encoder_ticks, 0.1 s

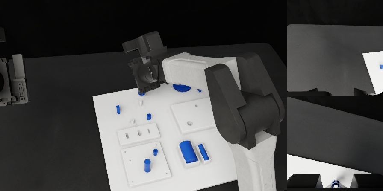R joints 20 119 86 -13 0 0, 494 -68 49, 65 24 -72, 34 -94 -1, 13. L joints 1 73 72 -40 1 -1, 342 251 218, 74 -1 -67, 1 -100 2, 74. Camera -126 4 706, 67 -8 -74, -13 -99 0
2275,3407,3031,1903,2048,2052,13,2055,2879,2863,1590,2058,2042,74

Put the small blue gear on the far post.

2275,3421,3040,1914,2048,2049,0,2055,2879,2863,1590,2058,2042,74
